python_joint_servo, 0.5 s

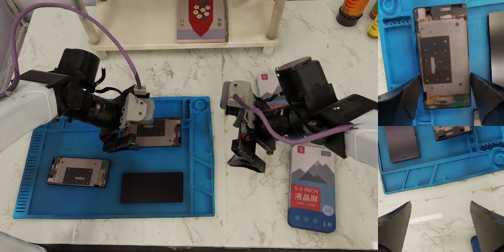R joints 28 87 54 -19 -40 -37, 264 -52 103, 9 79 -61, 99 -15 -4, 86. L joints -10 94 59 -41 42 78, 303 159 70, 6 -69 -72, -99 2 -10, 70. Camera 1 1 701, 45 6 -89, 3 -100 -5
right.servo_j([0.493, 1.525, 0.934, -0.338, -0.694, -0.652])
right.gripper.move(0.086)
left.servo_j([-0.183, 1.642, 1.034, -0.709, 0.730, 1.360])
left.gripper.move(0.070)

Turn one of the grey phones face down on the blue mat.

right.servo_j([0.513, 1.518, 0.940, -0.403, -0.670, -0.734])
left.servo_j([-0.195, 1.687, 0.968, -0.656, 0.703, 1.282])
left.gripper.move(0.055)
